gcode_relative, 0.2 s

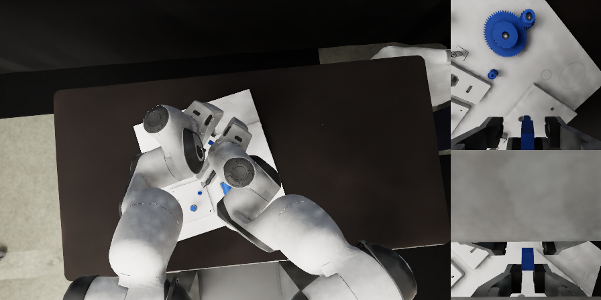R 535 35 102, 33 17 -93, 77 -62 16, 11. L 551 60 100, -11 -37 -92, 77 -62 15, 43. Camera 402 23 1285, 10 -1 -99, -10 -99 0

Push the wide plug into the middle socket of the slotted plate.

T1 G91 G1 X-0.9 Y0.2 Z0.0 A0.0 B0.0 C0.0 S7.0
T2 G91 G1 X0.0 Y0.0 Z0.0 A0.0 B0.0 C0.0 S41.8
